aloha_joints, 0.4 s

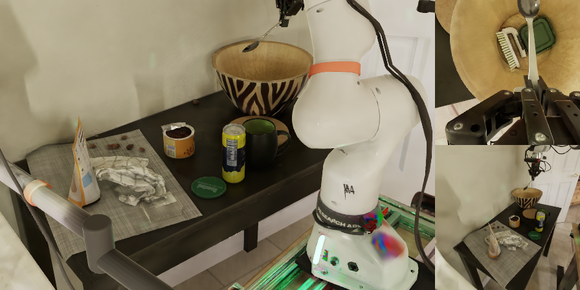R joints -24 34 -28 -76 24 104 59, 529 -469 275, 7 13 -99, 92 -40 2, 9. Camera -441 840 855, 58 -62 -52, -73 -68 0
[-0.425, 0.598, -0.486, -1.326, 0.415, 1.809, 1.022, 0.10]

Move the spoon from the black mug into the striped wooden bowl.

[-0.488, 0.718, -0.477, -1.129, 0.468, 1.716, 1.113, 0.01]
